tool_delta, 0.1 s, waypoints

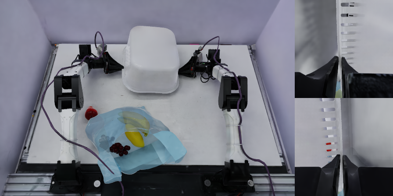R 160 951 733, -92 27 27, 26 96 -7, 7. L -141 912 732, 94 23 26, 22 -97 8, 4. Camera 974, -1 86 51, 100 1 0

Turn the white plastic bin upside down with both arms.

R501481495506499495493 L500490509499498506496
